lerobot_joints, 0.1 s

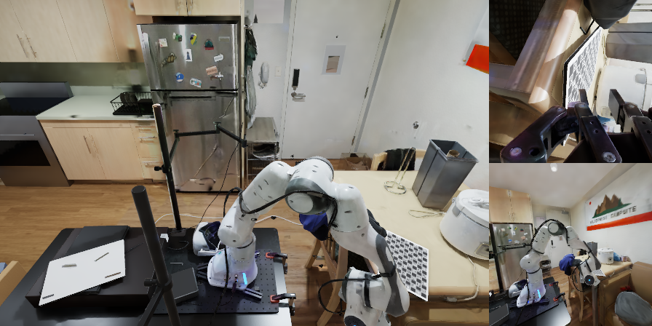R joints -24 29 -7 -129 98 111 -68, -105 -568 87, 65 -68 -34, 24 -24 94, 30. Camera -669 11 1017, 84 -3 -54, -3 -100 0
{"j1.pos": -24.4, "j2.pos": 29.0, "j3.pos": -7.3, "j4.pos": -128.6, "j5.pos": 98.3, "j6.pos": 111.3, "j7.pos": -67.6, "grip.pos": 34}

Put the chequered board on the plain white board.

{"j1.pos": -26.0, "j2.pos": 34.3, "j3.pos": -6.5, "j4.pos": -126.2, "j5.pos": 100.1, "j6.pos": 106.3, "j7.pos": -68.9, "grip.pos": 34}
